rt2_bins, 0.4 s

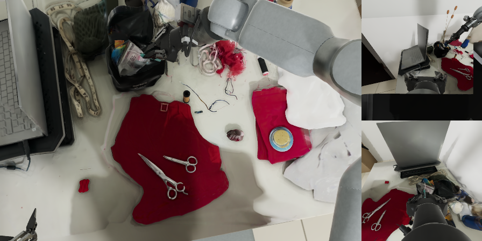R 620 -5 159, 14 63 -77, 98 -20 1, 8. L 292 337 208, 78 -20 -59, -26 -97 -1, 89. Camera 159 -9 1215, 25 -5 -97, -18 -98 0

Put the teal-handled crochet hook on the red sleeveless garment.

0 112 127 126 128 128 128 253 128 128 128 128 128 128 0
